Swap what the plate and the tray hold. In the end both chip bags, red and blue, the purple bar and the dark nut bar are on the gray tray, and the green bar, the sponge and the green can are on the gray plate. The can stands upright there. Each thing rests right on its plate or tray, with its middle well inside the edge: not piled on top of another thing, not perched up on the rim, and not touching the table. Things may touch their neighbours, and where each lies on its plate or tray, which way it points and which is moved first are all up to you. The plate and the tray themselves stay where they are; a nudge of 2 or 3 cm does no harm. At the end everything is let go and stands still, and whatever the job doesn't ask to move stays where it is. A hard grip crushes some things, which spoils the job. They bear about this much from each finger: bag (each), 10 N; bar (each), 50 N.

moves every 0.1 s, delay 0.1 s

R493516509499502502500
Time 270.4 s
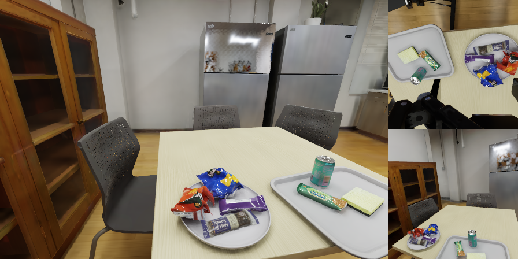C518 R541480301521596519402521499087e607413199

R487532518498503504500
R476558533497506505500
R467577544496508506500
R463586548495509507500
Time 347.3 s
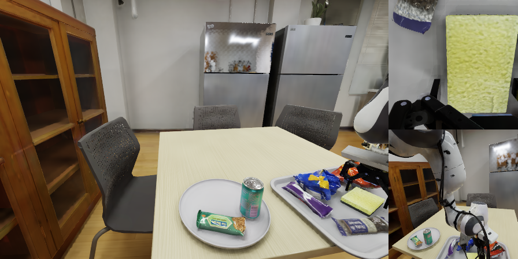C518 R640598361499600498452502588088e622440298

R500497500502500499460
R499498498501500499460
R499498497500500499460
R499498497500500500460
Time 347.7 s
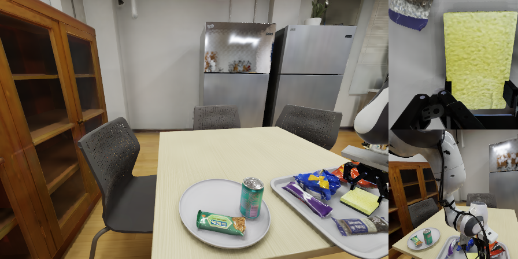C518 R640598362500600500452500588061e622440298

R499497497500500500460
R500497498500500500460
R500498499
hold
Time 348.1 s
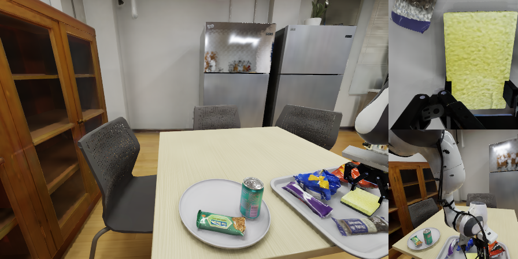C518 R640597361500600500452500588061e622440297

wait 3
R500488501
R500476501
R500450500
R499428497
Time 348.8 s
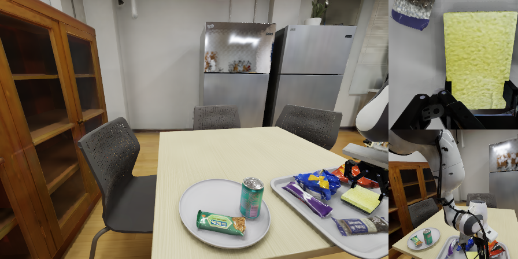C518 R640594363500600502452499588061e622437295

R497411494
R495401492497499500490
R488399490497498500490
R483401489497496500490
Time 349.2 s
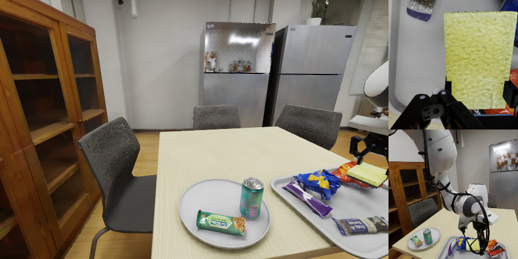C518 R640571365500600502451498587061e618424283

R472408489497493500490
R463415489497491500490
R448430491498487500490
R437443493498483500490
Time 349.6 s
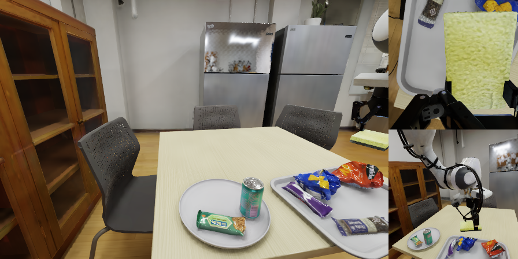C518 R631543364500600502446498584061e612413267

R427465494498480499490
R422481496497479499490
R420493497497478499490
R421499499497478499490
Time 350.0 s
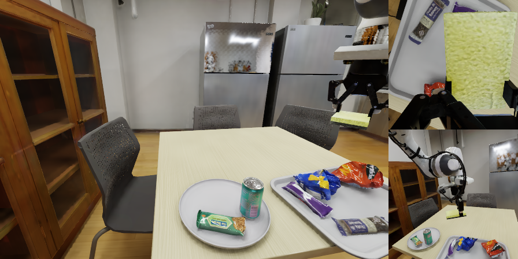C518 R608531364499600502431498572061e606409257

R423501501497477499490
R423501503497477498490
R423502505497477498490
R422502509498477498490
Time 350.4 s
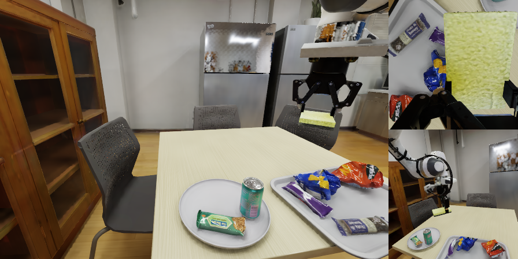C518 R585530362499600502418498556061e602409257

R422502512498477498490
R422503514498477498490
R422508516497477497490
R421514518497478497490
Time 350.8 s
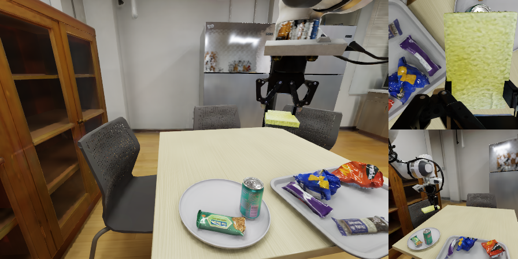C518 R556530362498600502406497533061e597411262

R425532522497479497490
R428548525497481498490
R441568525497484498490
R450582526498487498490
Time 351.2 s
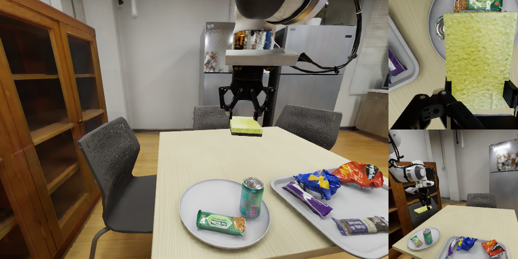C518 R533537362499600501401499512061e590417272

R463593526499491499490
R472599524500494499490
R482601522
R488601521
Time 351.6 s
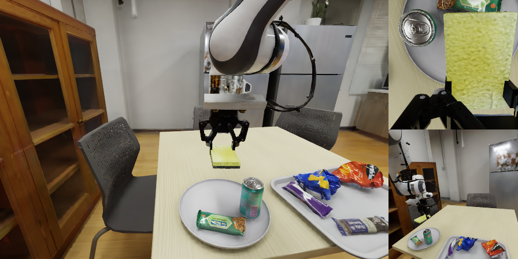C518 R522561364500600498400500501061e583430288

R493591517
R497581514
R499562512
R501546510
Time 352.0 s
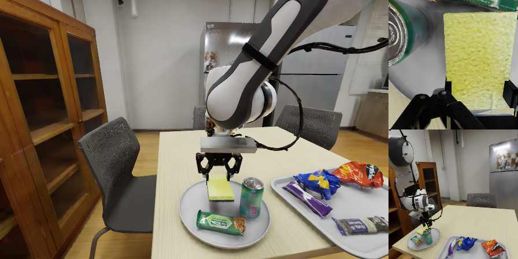C518 R520587364500600498400500500061e578444298

R501527510
R501515510503501499490
R501507510503501499490
R501505509
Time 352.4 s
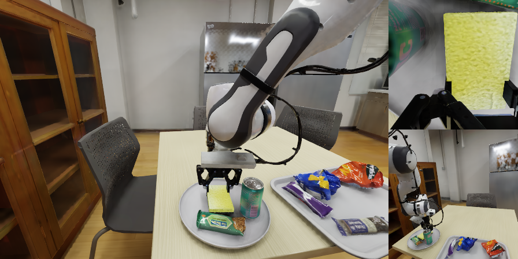C518 R521595364499600498400499500061e576450301

R502505508
R502506508
R502506508502501499521
R502505507502501499521
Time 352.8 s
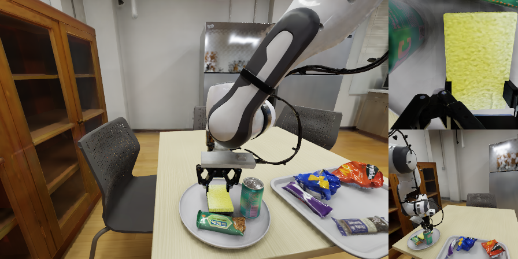C518 R520595364499600498400499500061e576450301

R502505507502501499521
R502505506501501499514
R501505505
R499505504
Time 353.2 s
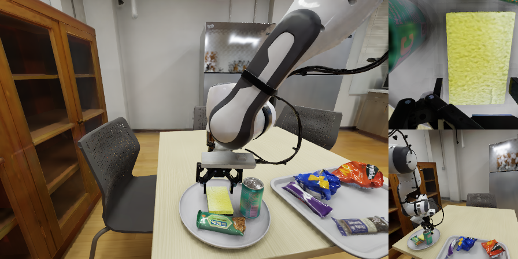C518 R521595365500600500400500500082e576450301

R499503503
R499502501
hold
hold
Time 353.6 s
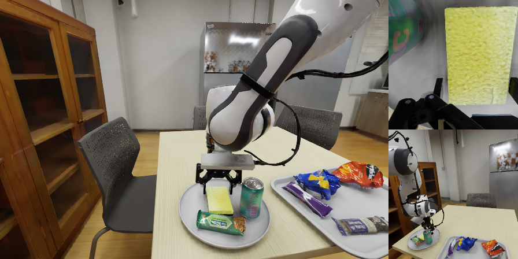C518 R521597366500600500400500501082e576451302

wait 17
R501484499
R501470500
R501441499
R502419498
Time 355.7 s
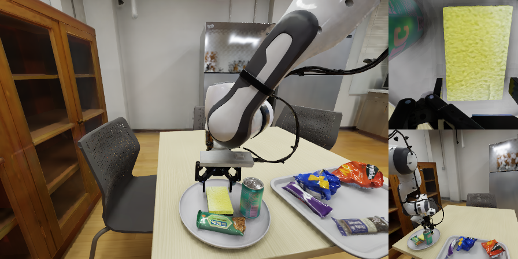C518 R520593367500600500400500500082e577449300

R504403496500501500505
R505396494499500500505
R506411491
R506428490
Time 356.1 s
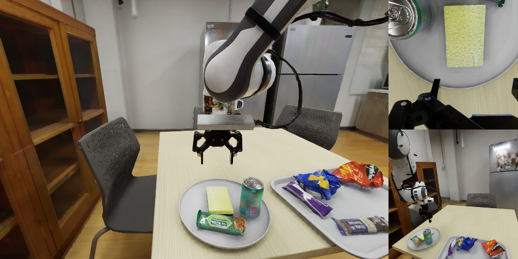C518 R519570368501600501400501502088e580437294

R505460491
R504484493
R503500495498499503500
R501505496498499503500
